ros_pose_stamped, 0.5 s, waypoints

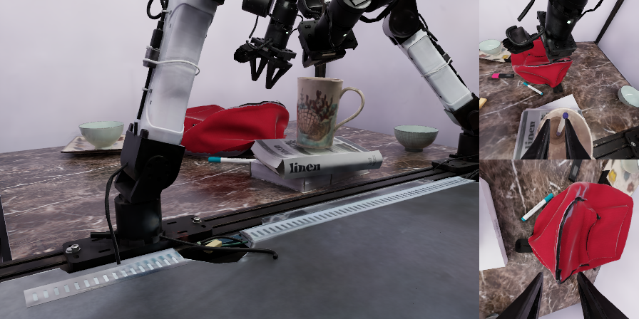R 343 -37 195, 31 16 -94, 92 19 34, 50. L 135 -16 246, 79 -22 -57, -20 -97 9, 22. Camera -552 563 269, 83 -49 -25, -51 -86 -1
right_pose: {position: {x: 0.3431, y: -0.0366, z: 0.1950}, orientation: {x: 0.616, y: 0.768, z: 0.162, w: 0.072}}
right_gripper: {position: 0.0495}
left_pose: {position: {x: 0.1353, y: -0.0162, z: 0.2455}, orientation: {x: 0.882, y: -0.070, z: 0.457, w: 0.089}}
left_gripper: {position: 0.0216}

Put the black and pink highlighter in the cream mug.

right_gripper: {position: 0.0501}
left_pose: {position: {x: 0.2229, y: 0.0810, z: 0.2373}, orientation: {x: 0.929, y: 0.217, z: 0.264, w: 0.139}}
left_gripper: {position: 0.0466}
